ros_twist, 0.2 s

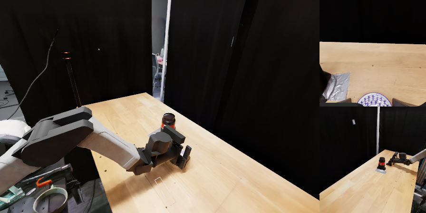R 658 -27 10, 96 13 -24, 13 -99 0, 74. Camera 321 -329 480, 49 74 -47, 85 -53 5

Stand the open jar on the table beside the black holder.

twist: {linear: {x: -0.091, y: 0.029, z: 0.142}, angular: {x: 0.02, y: -0.09, z: -0.09}}
gripper: {position: 0.074}
